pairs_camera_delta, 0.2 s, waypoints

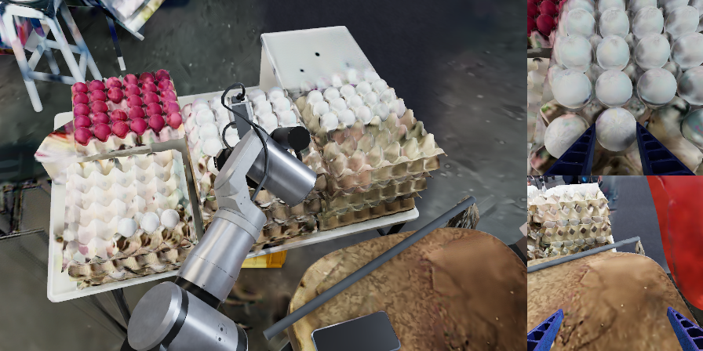R 521 311 658, -16 -59 79, 99 -6 15, 103. L -53 -40 862, -24 -14 96, 96 -19 21, 41. Camera 953, 6 -59 -80

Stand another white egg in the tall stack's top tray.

L: position x=+3 y=+0 z=+0 rotation rx=-0.3 ry=+0.1 rz=+0.0 grip=+15
